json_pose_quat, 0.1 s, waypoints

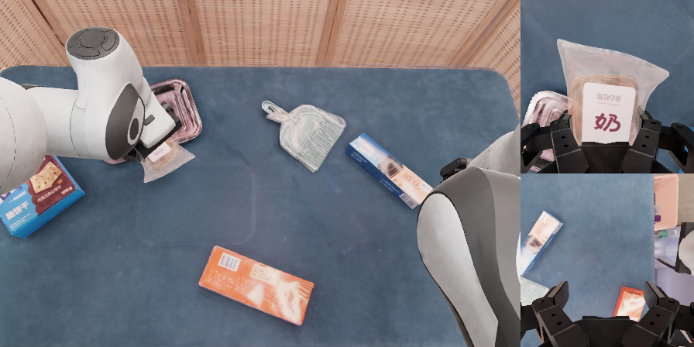R 324 -244 310, -4 0 -100, -100 -2 4, 85. L 483 269 111, 1 0 -100, -81 59 0, 61. Camera 161 6 852, 37 4 -93, 13 -99 1
{"right": {"position": [0.324, -0.244, 0.310], "rotation": [0.014, 0.713, -0.701, -0.012], "gripper": 0.085}, "left": {"position": [0.483, 0.269, 0.111], "rotation": [0.003, -0.452, 0.892, 0.001], "gripper": 0.061}}

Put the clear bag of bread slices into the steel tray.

{"left": {"position": [0.588, 0.332, 0.090], "rotation": [-0.001, -0.340, 0.941, 0.002]}}
